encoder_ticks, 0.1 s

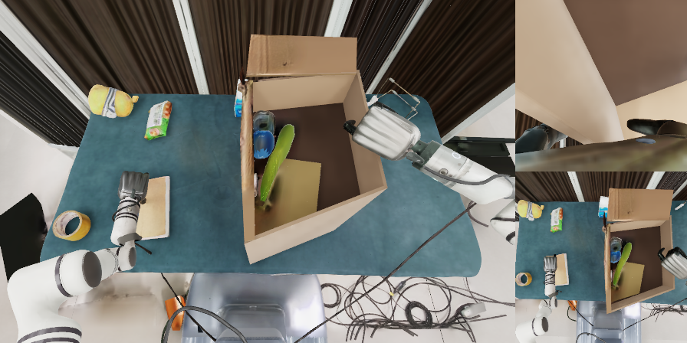R joints 54 -44 6 -74 -113 58 -14, 544 -253 368, 59 -3 -80, 28 95 17, 48, tips -19 86 132, -30 127 147, -30 75 86, -44 80 72, -61 76 63. L joints -63 -99 32 -53 10 55 24, 515 393 24, 18 -1 -98, 98 8 18, 55, tips 9 84 136, 24 129 153, 27 75 91, 37 80 75, 56 79 69. Camera 201 -3 854, 42 0 -91, 0 -100 0
2666,1549,2114,1204,766,2704,1886,48,-19,86,132,-30,127,147,-30,75,86,-44,80,72,-61,76,63,1334,917,2409,1450,2159,2670,2326,55,9,84,136,24,129,153,27,75,91,37,80,75,56,79,69

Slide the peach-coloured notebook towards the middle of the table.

2666,1549,2114,1204,766,2704,1886,56,-18,87,132,-30,126,147,-30,75,86,-44,80,72,-61,76,63,1310,913,2396,1407,2154,2694,2334,55,9,84,136,24,129,153,27,75,91,37,80,75,56,79,69
